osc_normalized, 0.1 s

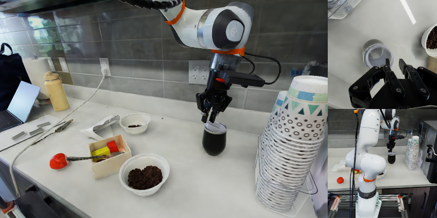R 557 -180 155, -18 13 -97, -78 58 22, 26. Camera 59 -323 425, 76 50 -41, 53 -85 -4

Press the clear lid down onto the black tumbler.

[-0.005, 0.005, -0.016, 0.000, 0.000, 0.000, 0.37]
